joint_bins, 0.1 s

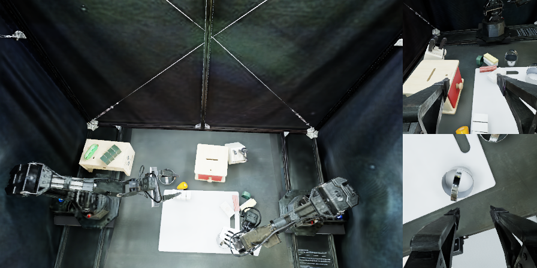R joints 26 2 17 -4 72 143, -147 -144 146, 6 2 -100, -41 -91 -4, 38. L joints 5 -26 61 -11 -27 16, 56 93 232, 16 -97 -18, -98 -14 -10, 60. Camera -218 12 1255, 44 -1 -90, 3 -100 2

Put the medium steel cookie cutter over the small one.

125 133 123 130 128 134 162 128 128 128 128 128 128 255
